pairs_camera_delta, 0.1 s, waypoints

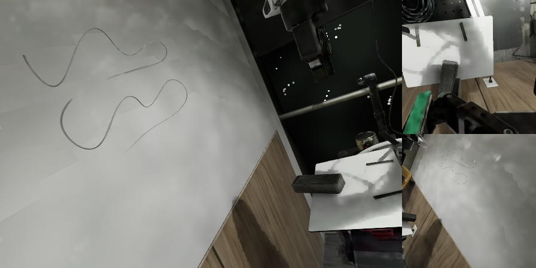R 246 -109 436, 37 93 8, -58 29 -76, 88. Camera 434, -44 -88 -18

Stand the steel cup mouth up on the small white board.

position x=+44 y=+5 z=+48 rotation rx=+8.7 ry=+8.6 rz=+2.4
